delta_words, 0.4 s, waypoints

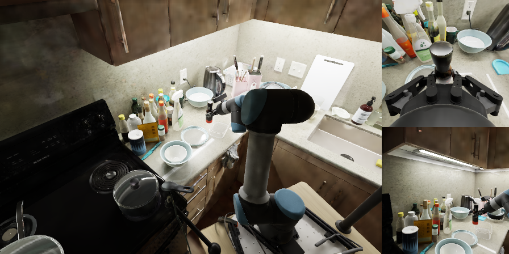R 127 762 1029, -50 67 54, 73 0 68, 41. Camera 920, 0 65 76, 100 0 0

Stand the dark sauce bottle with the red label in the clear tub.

R right 91 down 10 away 54 cw 3 close 40
